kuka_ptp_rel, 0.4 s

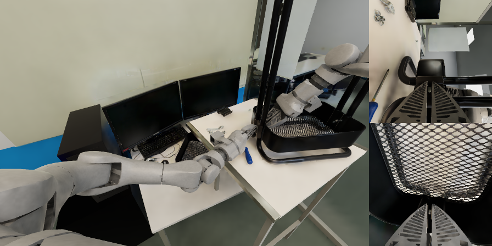R joints 60 -38 -141 -58 -121 -21 -61, 648 -173 107, 9 51 -85, -95 -21 -22, 8. L joints 2 38 92 -108 -150 -37 -17, 639 -129 102, 79 -61 -4, 3 -2 100, 8. Base. Head 13 36. Camera 47 35 547, 79 22 -58, 20 -98 -9

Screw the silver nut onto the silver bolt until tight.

R: PTP_REL {A1 3.74, A2 -1.35, A3 -6.30, A4 -5.82, A5 0.00, A6 -2.72, A7 7.69}
R: GRIP(11.1)
L: GRIP(7.7)
